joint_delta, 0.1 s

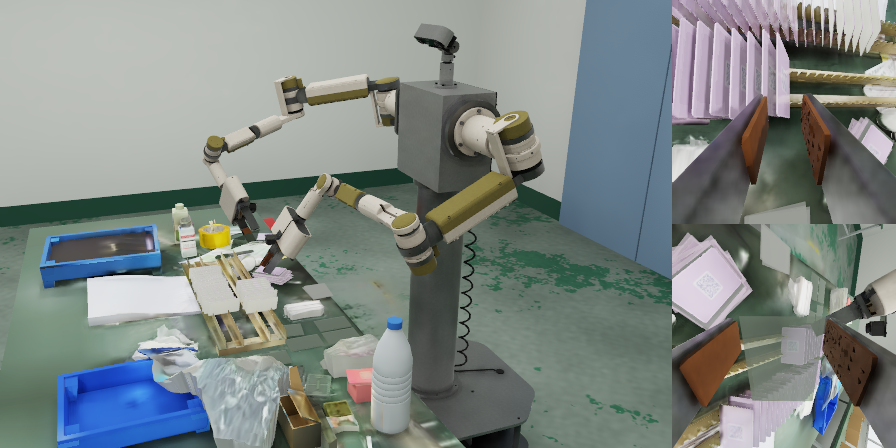R joints -12 58 -58 -43 -78 4, 537 -198 159, -26 74 -62, -6 63 78, 62. L joints 25 86 -87 -34 74 -93, 535 -24 116, 52 -19 -83, 0 -97 22, 24. Camera 941 1678 880, -32 -88 -34, -94 34 0

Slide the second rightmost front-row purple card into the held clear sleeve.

R499491500510504511489 L500500500500500500501
